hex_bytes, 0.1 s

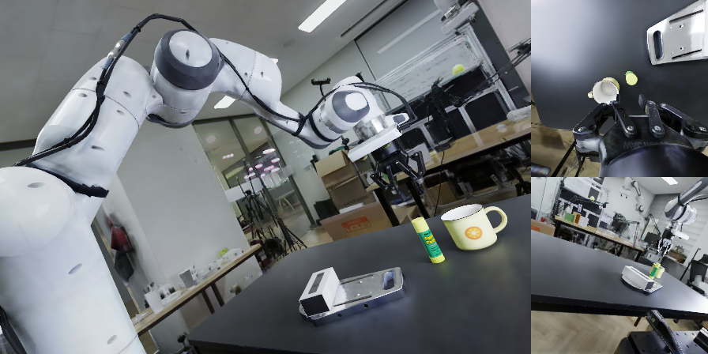R 345 166 740, 4 100 -5, -74 7 66, 43. Camera 339, 3 -6 100, 90 44 0

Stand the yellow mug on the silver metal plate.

7F07F38AD8008008007FD
